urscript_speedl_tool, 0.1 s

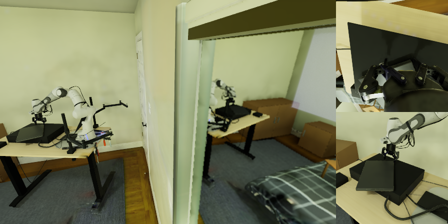R -1658 907 1853, -12 99 -1, 98 12 16, 84. Camera 999, 0 37 93, 100 0 0

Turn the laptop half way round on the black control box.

speedl(in_tool([-0.011, -0.059, 0.005, 0.01, -0.03, -0.14]), a=5)
rq_move(0)
